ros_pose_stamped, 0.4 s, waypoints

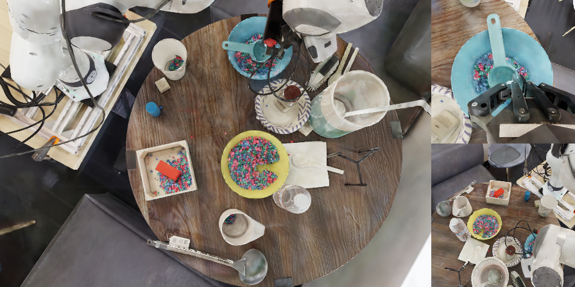R 496 293 54, -47 -8 -88, -27 96 5, 5. Camera 557 -102 919, -5 10 -99, 88 47 0
pose: {position: {x: 0.4964, y: 0.2934, z: 0.0536}, orientation: {x: 0.141, y: -0.959, z: 0.008, w: 0.244}}
gripper: {position: 0.0047}

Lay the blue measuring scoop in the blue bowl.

pose: {position: {x: 0.4954, y: 0.2900, z: 0.0539}, orientation: {x: 0.136, y: -0.960, z: 0.010, w: 0.244}}
gripper: {position: 0.0001}
